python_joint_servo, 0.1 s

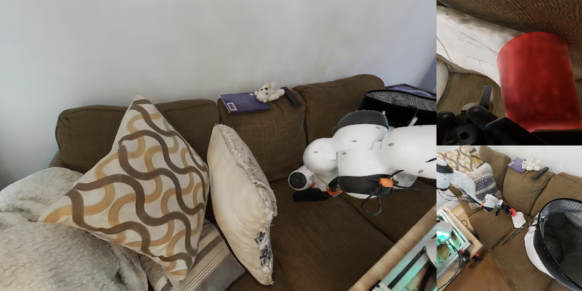R joints 42 98 -47 -95 -43 171 121, 572 -192 56, 33 -76 -56, 68 60 -42, 87. Camera 70 722 855, 69 -46 -56, -52 -85 6
arm.servo_j([0.740, 1.715, -0.819, -1.655, -0.742, 2.991, 2.108])
arm.gripper.move(0.087)

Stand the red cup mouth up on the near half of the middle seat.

arm.servo_j([0.702, 1.709, -0.796, -1.613, -0.798, 2.937, 2.140])
arm.gripper.move(0.088)
